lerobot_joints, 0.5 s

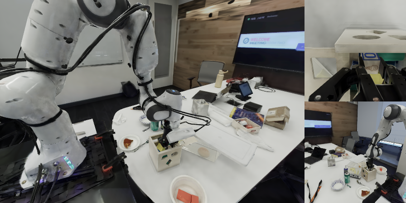R joints -17 33 1 -136 -3 169 -94, 468 -128 105, 1 0 -100, -98 18 -1, 29. Camera 126 -511 649, 46 77 -44, 86 -52 0
{"j1.pos": -17.1, "j2.pos": 33.2, "j3.pos": 0.7, "j4.pos": -135.9, "j5.pos": -3.4, "j6.pos": 169.2, "j7.pos": -93.8, "grip.pos": 33}

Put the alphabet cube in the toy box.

{"j1.pos": -16.8, "j2.pos": 33.6, "j3.pos": 0.4, "j4.pos": -135.7, "j5.pos": -2.9, "j6.pos": 169.5, "j7.pos": -94.2, "grip.pos": 5}
